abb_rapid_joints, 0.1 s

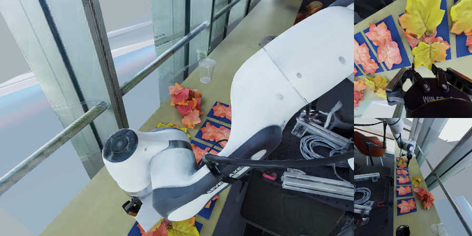R joints 46 58 -10 -78 -1 131 58, 565 417 50, 3 -16 -99, 29 95 -15, 57. Camera 345 637 682, 37 -64 -68, -87 -50 0
MoveAbsJ [46.4,57.9,-10.3,-77.6,-0.6,131.0,57.6], vmax, fine, tool0;
g_MoveTo 57.3;

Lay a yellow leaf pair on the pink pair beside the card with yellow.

MoveAbsJ [46.5,61.2,-10.3,-74.1,-0.8,130.9,57.9], vmax, fine, tool0;
g_MoveTo 36.8;
